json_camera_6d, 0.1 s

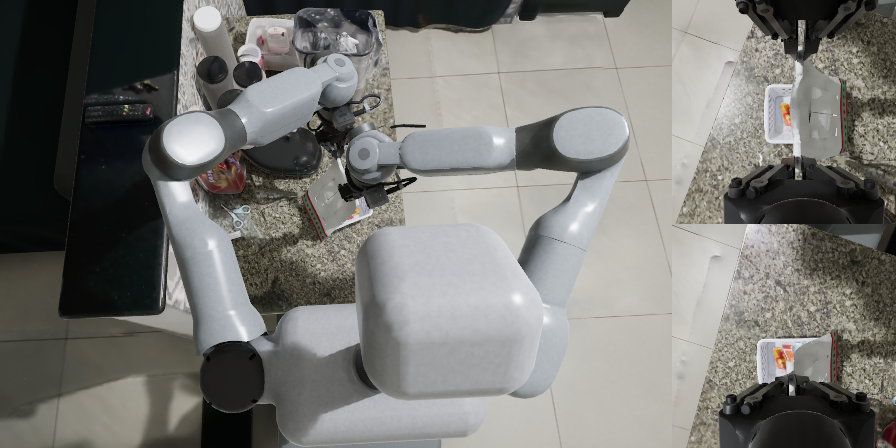R 47 -64 1188, -5 19 98, -92 37 -12, 8. L 4 -168 1221, 6 43 90, -92 38 -12, 9. Camera 1352, -1 -31 -95
{"right": {"position": [0.047, -0.064, 1.188], "rotation": [0.389, 0.908, -0.152, -0.920, 0.375, -0.116], "gripper": 0.008}, "left": {"position": [0.004, -0.168, 1.221], "rotation": [0.391, 0.821, -0.415, -0.918, 0.379, -0.117], "gripper": 0.009}}

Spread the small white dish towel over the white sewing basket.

{"right": {"position": [0.047, -0.064, 1.188], "rotation": [0.389, 0.909, -0.152, -0.920, 0.374, -0.115], "gripper": 0.004}, "left": {"position": [0.004, -0.168, 1.221], "rotation": [0.392, 0.821, -0.416, -0.918, 0.379, -0.118], "gripper": 0.004}}
